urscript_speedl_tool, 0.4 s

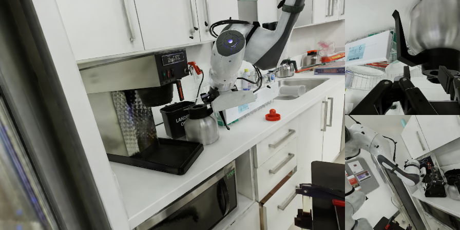R 147 210 749, -1 65 76, -99 7 -7, 42. Camera 418, -5 29 96, 98 18 0

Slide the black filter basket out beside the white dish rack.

speedl(in_tool([-0.033, 0.033, -0.105, -0.51, 0.17, -0.32]), a=5)
rq_move(101)
